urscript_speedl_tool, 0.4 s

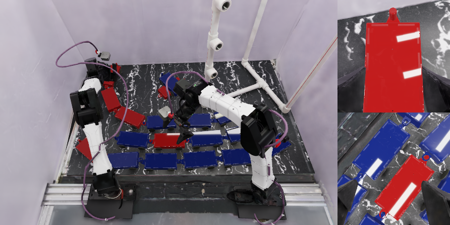R -29 774 385, -66 55 -51, -60 1 80, 91. L -382 888 841, 18 47 86, 98 1 -21, 71. Camera 939, -4 84 53, 100 5 0

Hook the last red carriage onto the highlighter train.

speedl(in_tool([0.000, 0.000, 0.000, 0.00, 0.00, 0.00]), a=5) # right
rq_move(0) # right
speedl(in_tool([-0.002, 0.002, 0.000, 0.00, 0.00, 0.00]), a=5) # left
rq_move(93) # left
